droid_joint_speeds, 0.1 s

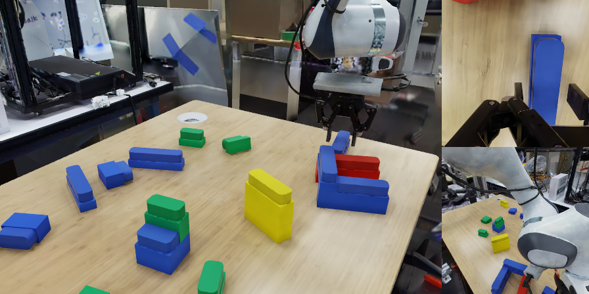R joints -22 19 -15 -130 10 148 26, 423 -334 44, 0 0 -100, 95 31 0, 54. Camera 44 475 432, 63 -64 -44, -72 -70 0

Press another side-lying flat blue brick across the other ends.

[-0.02, 0.09, 0.03, 0.01, 0.04, 0.07, -0.03, 0.39]
